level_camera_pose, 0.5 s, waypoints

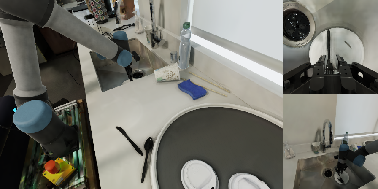R -161 560 770, 0 100 -1, 34 -1 -94, 22. Camera 627, -10 69 72, 99 14 0
R460640442500600499534499406022

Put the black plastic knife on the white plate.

R462616427499600500525500403022
